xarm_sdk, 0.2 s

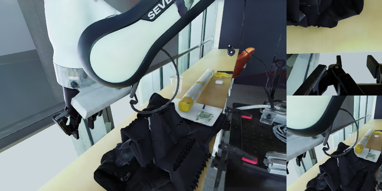R 695 414 194, 28 2 -96, -2 100 1, 49. Camera 341 578 444, 54 -73 -41, -82 -56 -9
arm.set_servo_cartesian([695.4, 413.8, 193.7, 179.2, 16.5, -178.9])
arm.set_gripper_position(468)

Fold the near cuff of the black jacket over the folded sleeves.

arm.set_servo_cartesian([695.4, 414.6, 191.8, 180.2, 16.9, -179.2])
arm.set_gripper_position(464)
